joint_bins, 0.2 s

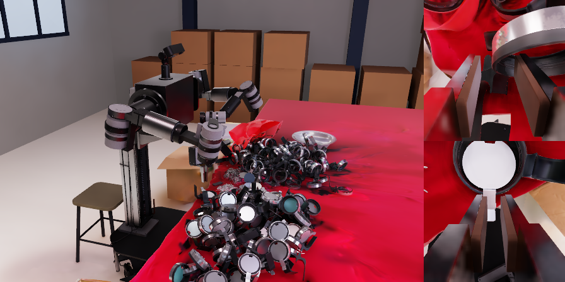R joints -13 88 7 -111 78 110 135, 279 -191 83, 9 -15 -99, -48 -87 9, 9. L joints -11 113 27 -93 77 -102 24, 270 202 62, 21 66 -72, 75 -58 -32, 22. Camera 856 -1677 856, -32 88 -34, 94 34 0

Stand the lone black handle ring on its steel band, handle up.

128 128 128 128 128 128 128 31 135 124 127 126 135 125 126 76
